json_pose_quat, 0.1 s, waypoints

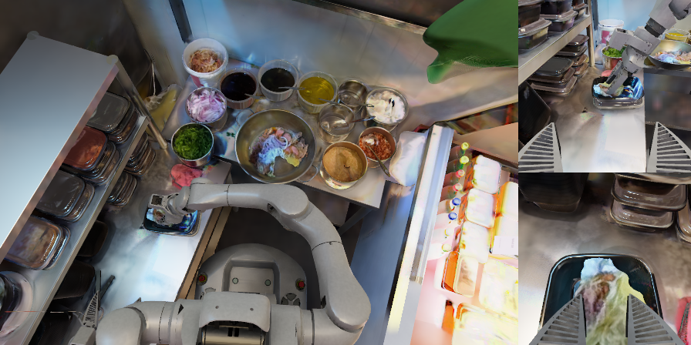R 350 340 92, 5 50 -87, 100 -9 1, 53. L 39 386 278, 82 -7 -57, -9 -100 0, 119. Camera 53 -45 1407, 34 2 -94, 5 -100 0
{"right": {"position": [0.350, 0.340, 0.092], "rotation": [0.170, -0.711, -0.654, -0.194], "gripper": 0.053}, "left": {"position": [0.039, 0.386, 0.278], "rotation": [0.019, 0.885, -0.041, 0.464], "gripper": 0.119}}

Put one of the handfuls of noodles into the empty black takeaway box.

{"right": {"position": [0.347, 0.340, 0.080], "rotation": [0.173, -0.716, -0.650, -0.191]}, "left": {"position": [0.039, 0.386, 0.277], "rotation": [0.021, 0.882, -0.038, 0.469]}}
